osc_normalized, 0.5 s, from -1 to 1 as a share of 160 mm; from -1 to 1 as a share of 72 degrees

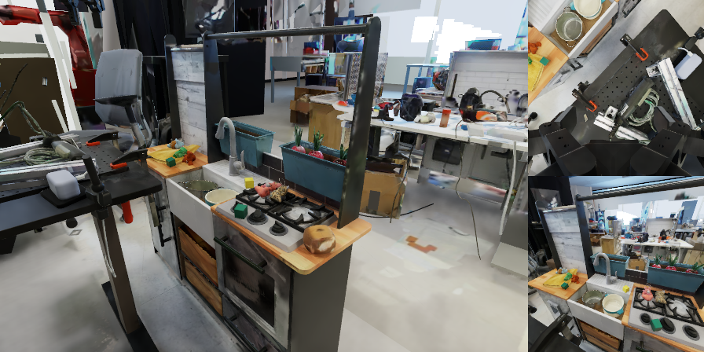R 342 -11 513, -1 -1 -100, -69 -72 1, 85. Camera 154 -957 451, 58 71 -39, 77 -63 0

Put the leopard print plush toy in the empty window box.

[0.739, -0.509, -0.265, 0.008, -0.033, -0.140, -1.00]
